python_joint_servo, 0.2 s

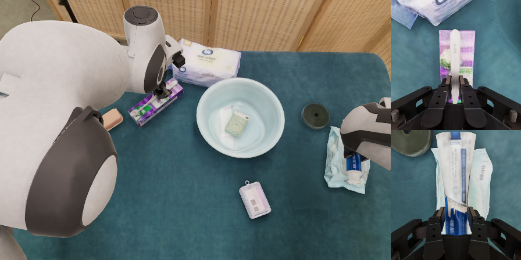R joints -11 5 -17 -149 4 155 -67, 386 -461 89, 1 0 -100, -17 -99 0, 35. L joints -25 27 12 -120 -9 146 -7, 568 115 64, 1 0 -100, -71 -70 -1, 11. Camera 130 -8 848, 38 0 -93, 4 -100 2
right.servo_j([-0.195, 0.087, -0.297, -2.609, 0.067, 2.699, -1.166])
right.gripper.move(0.035)
left.servo_j([-0.442, 0.464, 0.201, -2.095, -0.154, 2.551, -0.127])
left.gripper.move(0.011)

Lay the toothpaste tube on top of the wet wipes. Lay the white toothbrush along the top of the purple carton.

right.gripper.move(0.056)
left.servo_j([-0.442, 0.462, 0.202, -2.096, -0.153, 2.550, -0.127])
left.gripper.move(0.033)
